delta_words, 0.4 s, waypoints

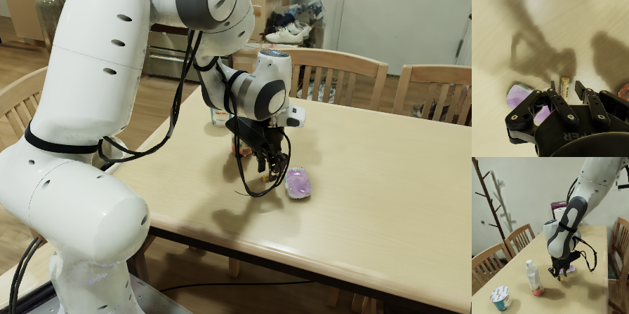R 86 706 906, -1 100 -2, -56 1 83, 43. Camera 732, 0 58 81, 100 0 0

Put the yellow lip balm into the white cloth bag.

R right 4 down 6 away 7 tipaway 1 tipright 1 close 3
